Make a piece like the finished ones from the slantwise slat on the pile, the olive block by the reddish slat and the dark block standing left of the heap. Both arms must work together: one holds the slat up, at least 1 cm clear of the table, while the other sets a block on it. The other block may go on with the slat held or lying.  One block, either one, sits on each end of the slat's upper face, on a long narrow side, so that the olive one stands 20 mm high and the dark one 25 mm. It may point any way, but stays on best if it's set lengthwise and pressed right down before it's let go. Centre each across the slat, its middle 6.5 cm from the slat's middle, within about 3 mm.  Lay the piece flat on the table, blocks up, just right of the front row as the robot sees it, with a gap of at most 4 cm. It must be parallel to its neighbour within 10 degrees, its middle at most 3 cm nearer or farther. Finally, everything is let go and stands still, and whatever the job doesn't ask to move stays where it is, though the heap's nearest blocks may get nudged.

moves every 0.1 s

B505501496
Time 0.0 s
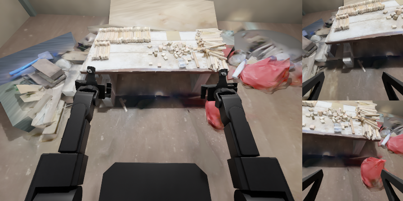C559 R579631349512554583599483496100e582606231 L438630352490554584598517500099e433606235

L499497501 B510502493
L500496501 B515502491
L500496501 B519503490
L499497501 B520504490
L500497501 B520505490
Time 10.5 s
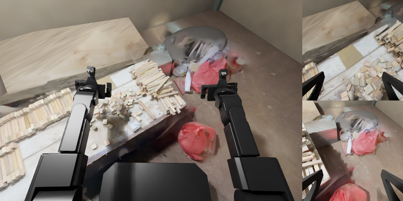C559 R577631347512554584599483497100e581607229 L437631349490554584598517501099e432606232

B521503489
B521503489
B521502489
B521502489
B521502489
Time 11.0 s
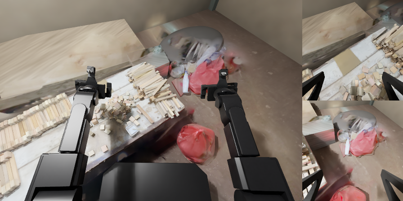C560 R577630348512554584599483496100e580606231 L437630351490554584598517500099e431605234

B521503489
B521503489
B521503490
B521503490
B521503490
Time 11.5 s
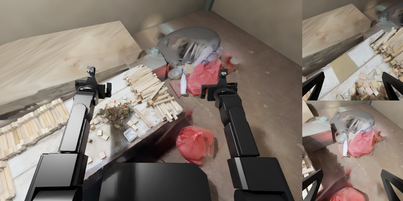C560 R579633351511554584599483497100e584609233 L439632352489554584598517502099e435608234

B521503489
B521503489
B521503489
B521503489
B521503489
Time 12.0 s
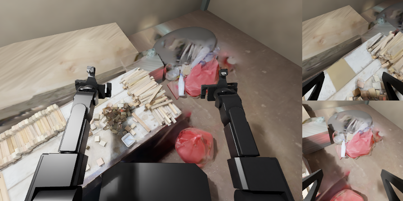C560 R576635353512554583599483496100e579610235 L436634356490554584598517500099e430610239

B520503490
B520503490
B520503489
B521503489
B521503489
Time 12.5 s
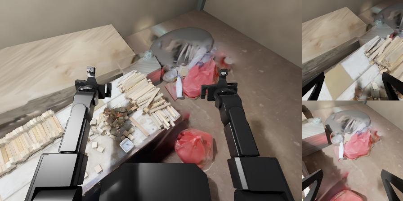C559 R576632350512554584599483497100e580607232 L436631351489554584598517501099e431607234

B521502489
B521502490
B521502489
B521503489
B521503489
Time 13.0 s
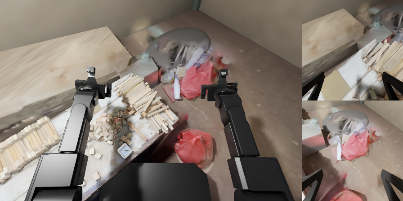C560 R576631348512554584599483496100e580606231 L436630351490554584598517501099e431606233

B521503489
B516502493
B512501496
B507501498
hold
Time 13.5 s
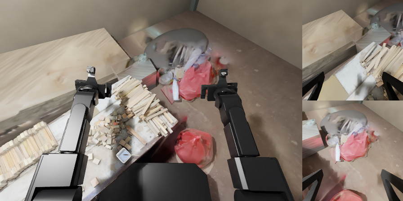C559 R582632351512554584599483496100e586607234 L442631354490554584598517501099e437606236

hold
hold
hold
R500499500500500500460 L522503496492505499460
R500499500500500500460 L545507492483510497460
R500499500500500500460 L561502493482514495460
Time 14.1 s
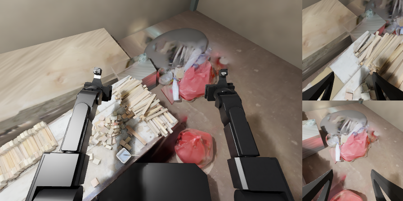C559 R582632351512554584599483496057e586607234 L451635350497569572598515490057e438606238

R500499500500500500465 L564497496484514494472
R500499500500500500481 L562498496484513495487
R500499500500500500494 L561502494482513496500
L563503494482513495500
L562505494481513495500
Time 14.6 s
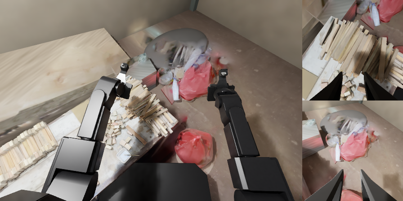C559 R582632351512554583599483496028e586607234 L479635345516588545594500466036e446606249

L559511491480512496500
L558512492480512496500
L547518495485509496500
L534524500491506498500e508492522
L518526498494503500500e497494515
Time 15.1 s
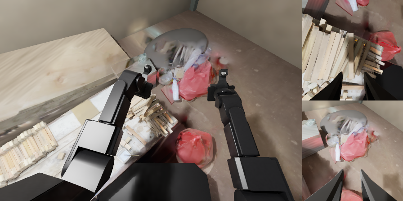C559 R582632351512554583599483496028e586607234 L502641342527594521587485453036e455604260

L506522499496502502500
L497513501
L495507501
L495503501
L495503501
L495503501
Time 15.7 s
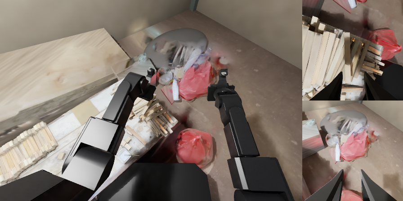C559 R582631351512554583599483496028e586607234 L504645342527595518587484453036e455603262

L496503501
L497502500
hold
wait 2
L501510504
L504521507
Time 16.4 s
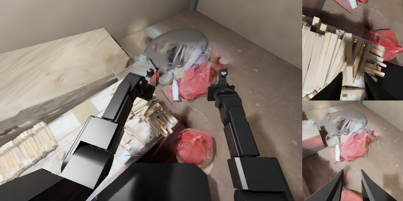C559 R582631351512554583599483496028e586607234 L503647344527594519587485453036e455603264

L504526507
L505523504498499501500
L506518503
L507509501e499495509
L509507501e500495509
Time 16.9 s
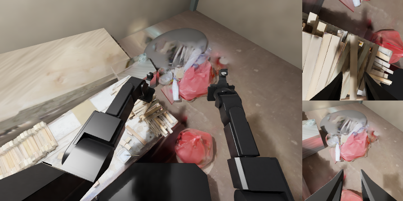C559 R582631351512554583599483496028e586607234 L504656346526595518588484455036e455601268

L507506502
L500509503
L502508502
L503507502
L505506502
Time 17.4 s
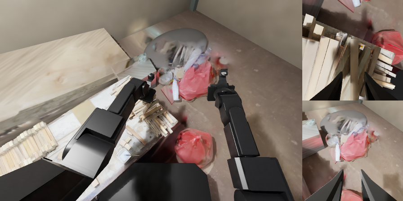C559 R582631351512554583599483496028e586607234 L504660348526595518588485455036e455599271

L506506501499500500500
L506503500
L506500500e500498504
L508498500e500498503
L506498500
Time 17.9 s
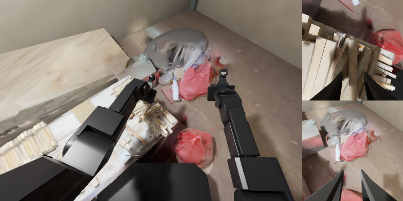C559 R582631351512554583599483496028e586607234 L505661348526595517588485455036e455598272

L503498501
L503499500
L503499500
L502499500
hold
L502503501
L504506502
L503508501
L506507500
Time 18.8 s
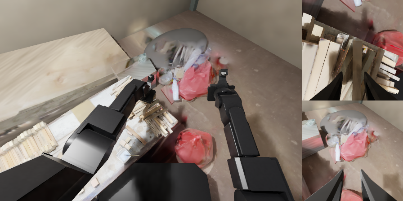C559 R582631351512554583599483496028e586607234 L504664349525595518589485456036e456598274

L509507499
L510507499
L509505499
L507502499
L507500499e500497504
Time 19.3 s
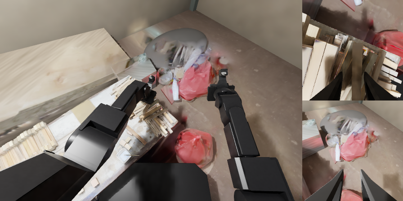C559 R582631351512554583599483496028e586607234 L506666349525595518588485456036e457597275

L507499499
L503499499
hold
hold
hold
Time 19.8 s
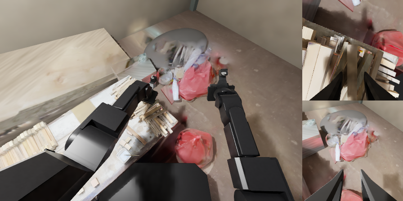C559 R582631351512554583599483496028e586607234 L507666349525595518588485455036e457596276

L500499500500500499463
L500499500500500499463
L501499500500500499478
L501499500500500500485
L501499500500500500485
L501500500500500500485
L500490500
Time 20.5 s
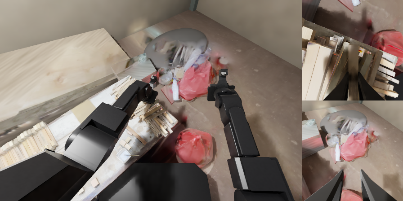C559 R582631351512554583599483496028e586607234 L507666349526595518588484455015e457596276

L500479500
L501472501502501499490
L496473499503502499490
L481482488503507500490
L470486478504512500490
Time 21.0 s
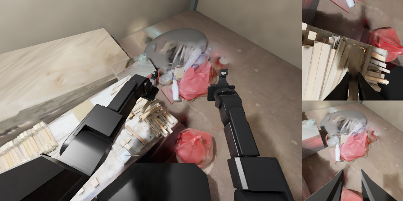C559 R582631351512554583599483496028e586607234 L506655346528595516583484447015e451598272

L457492469504517501490
L454494463505521502490
L453494462506522503490
L455493461505522502490
L456493461505522502490
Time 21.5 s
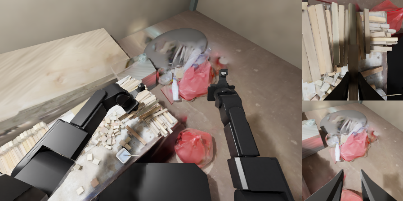C559 R582631351512554583599483496028e586607234 L485652328533594511557489419015e427597259

L455493462505522502490
L455494460505522502490
L455494460505522502490
L456494459504522503490
L456495460504521503490
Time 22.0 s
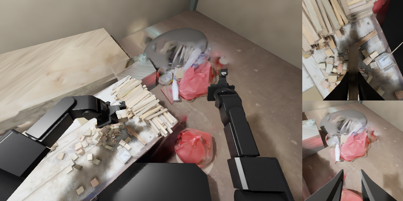C559 R582631351512554583599483496028e586607234 L465649310536593505521497402015e405586250

L467496470503516502490
L476497477502511502490
L491498489501506501490
L496499493
L499500497
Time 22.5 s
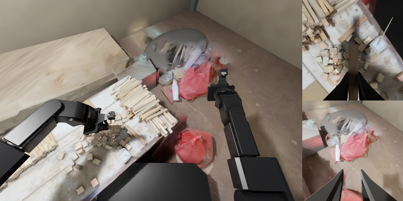C559 R582631351512554583599483496028e586607234 L457648303535594502508500400015e397580246

L499500497
L499500498
L499500498
L499500498
L499500498
L499500498
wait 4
B502500506
B502501512
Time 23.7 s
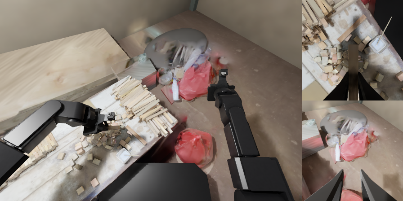C559 R582631351512554583599483496029e586607234 L457648303535594502508500400015e397580246

B502501517
B502502519
B503502520
B503502520
B502503520
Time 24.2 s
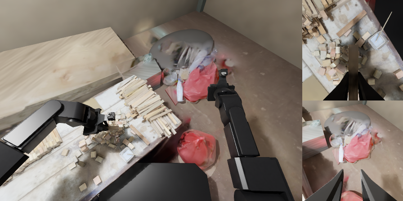C559 R574632349512554584599483497029e578607232 L449648300535594502508500400015e389580243

B502503520
B502503520
B502503520
B502503520
B502503520
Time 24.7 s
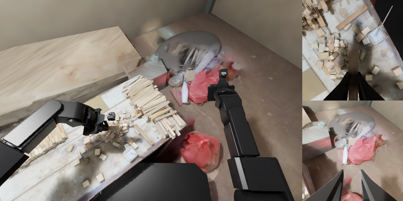C560 R576632350511554584599483498029e581607232 L451648299535594503509500400015e392580241

B501503520
B501504520
B501504520
B501504520
B501504520
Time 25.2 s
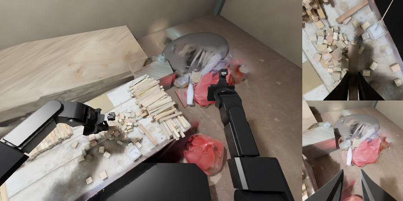C560 R576630349511554584599483498029e581605231 L451646299535594503509500400015e392578241

B501504520
B502504520
B502504520
B502504520
B501504520
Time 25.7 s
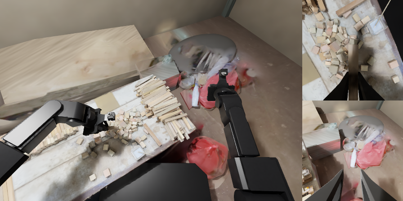C560 R579630350511554584599483498029e584606233 L455647300535594503509500400015e395579243

B501504520
B501504520
B501504520
B502503520
B502503520
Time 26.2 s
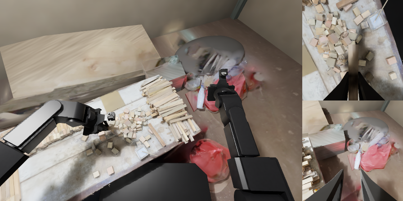C560 R578633347512554583599483496029e582608229 L453649298535594502508500400015e393581241

B502503520
B501504520
B501504520
B501504520
B502504520
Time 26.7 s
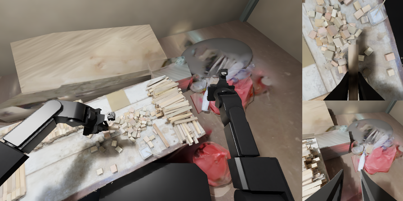C560 R576631346513554583599483496029e579607229 L450648298535594502507500400015e390580242

B502504520
B502504520
B502504520
B501504520
B501504520
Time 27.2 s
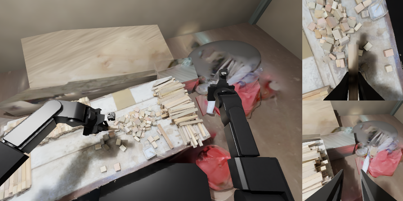C559 R577629350511554584599483498029e582605233 L452646300535594503509500400015e393578242

B501504520
B502504520
B502503520
B502503520
B502504520
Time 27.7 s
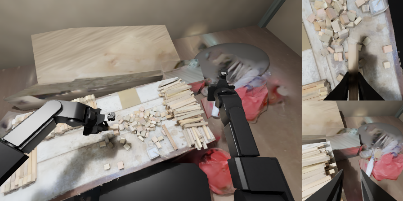C560 R577630349511554584599483498029e582606231 L452647299535594503509500400015e393579242

B502504520
B502504520
B502504520
B501504520
B501504520
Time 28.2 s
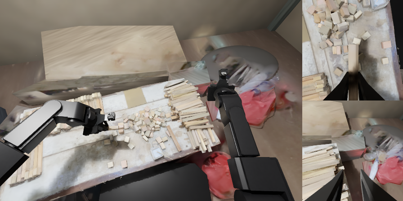C560 R576632348511554584599483497029e580608231 L451649299535594502508500400015e391581242

B501504520
B502503520
B502503520
B502503520
B502504520
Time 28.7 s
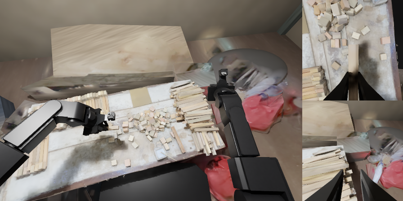C560 R571633345511554584599483497029e576608227 L446649295535594502508500400015e387581238

B502504520
B502504520
B502504520
B502504520
B502504520
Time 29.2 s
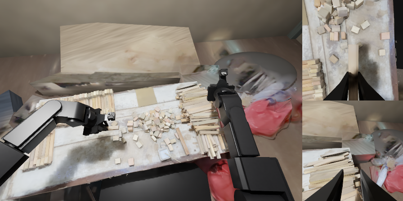C559 R575626349512554584599483497029e579602231 L450643300535594502508500400015e390575243

B502504520
B502503520
B502503520
B502503520
B502504520
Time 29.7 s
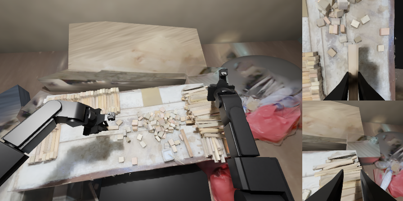C559 R579629348512554584599483497029e583605230 L454646299535594502508500400015e394578242

B502504520
B502504520
B502504520
B502503520
B502503520
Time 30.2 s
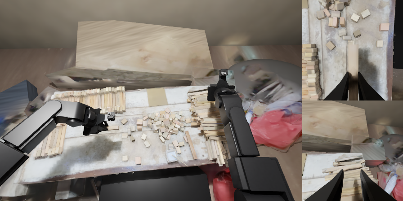C559 R575633350511554584599483498029e580609233 L450650300535594503509500400015e391582243

B502503520
B502504520
B502504520
B502504520
B502504520
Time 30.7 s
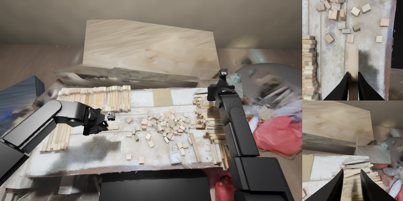C559 R578632349511554584599483497029e583607232 L453648299535594503509500400015e393580242

B502503520
B502503520
B502503520
B502504520
B503504520
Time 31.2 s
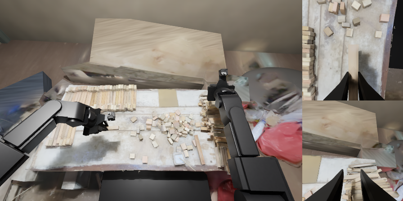C560 R573631345512554584599483497029e577607227 L448648296535594502508500400015e388580239

B503504520
B503503520
B502503520
B502503520
B502504520
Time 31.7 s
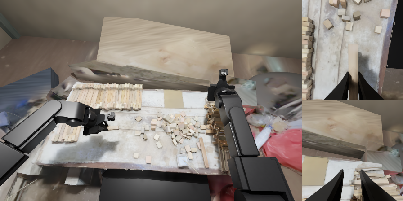C560 R576629350511554584599483498029e581605233 L452646300535594503509500400015e392578243

B502504520
B502504520
B502503520
B502503514
B502502508
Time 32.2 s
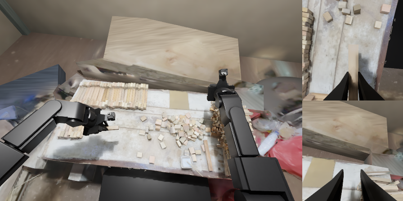C560 R572632350512554584599483497029e576608232 L447649301535594502508500400015e387581244

hold
hold
hold
hold
R495503500499500501500e499500501
R481510500496498503500e497500505
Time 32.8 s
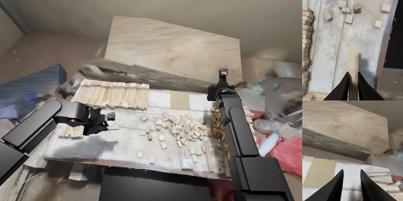C560 R572633350512555583599484496029e576608233 L447649301535594502508500400015e387581244

R460520498491496505500e495500511
R437531496486493507500e491500518
R419535492482491507500e486500524
R409538484479490507500e482500528
R404539474477488506500e480499529
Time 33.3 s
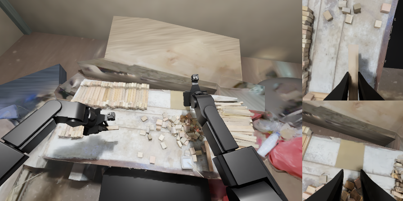C560 R541649343496577563599497510029e572608241 L447649301535594502508500400015e387581244

R407540464475488503500e479497530
R414537455474487500500e478496530
R423533449475487497500e477495529
R437528446477488494500e478494528
R450524447479488492500e479493525
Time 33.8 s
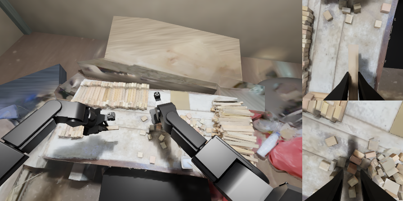C560 R504665319490597522596503527029e563606254 L447649301535594502508500400015e387581244

R464519453482490492500e481493522
R476514462485493492500e483494518
R485509473490494493500e486495514
R491505485494496495500e491496510
R495501495498498498500e495497506
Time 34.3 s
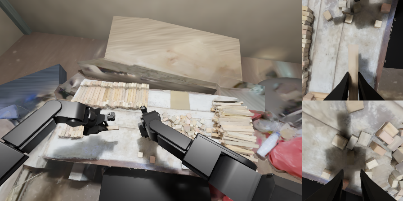C560 R496671303499600501593500536029e557604260 L447649301535594502508500400015e387581244

R497499501
R497499502
R497498502
R498499502
R498499502
R498499501
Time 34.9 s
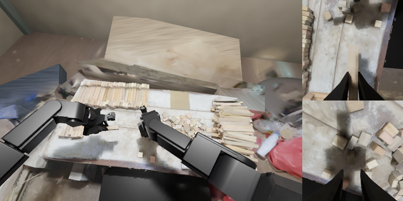C560 R495671303500600500593500536029e557604261 L447649301535594502508500400015e387581244

R498499500
hold
hold
hold
R500508499
R500514498500501500500
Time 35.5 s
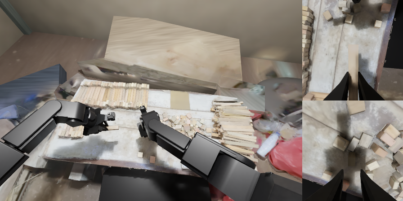C560 R495672304499600501593500536029e556604261 L447649301535594502508500400015e387581244

R502517496
R502511496
R502510495499502499500
R501510495
R500511494e498499502
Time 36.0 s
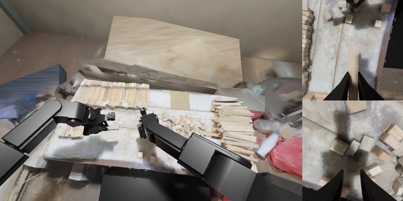C560 R494677303499600502594500535029e554604261 L447649301535594502508500400015e387581244

R502511494e499498503
R505510497
R504508500
R503506500
R501503499
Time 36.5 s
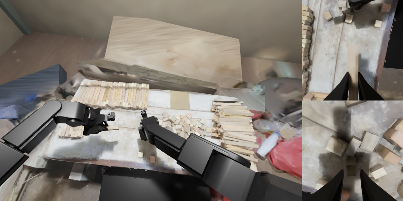C560 R495681302501600501594499534029e553603262 L447649301535594502508500400015e387581244

hold
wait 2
R500503500
R500506500
R501506500
R501507500
